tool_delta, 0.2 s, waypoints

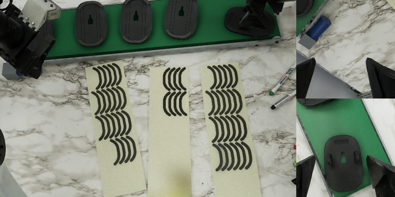R 181 746 550, -75 59 31, 35 -5 93, 87. L -355 704 400, 13 97 19, 74 3 -67, 86. Camera 852, -9 92 38, 100 9 0

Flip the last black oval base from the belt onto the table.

R494503509501502499501 L483482484494503509501
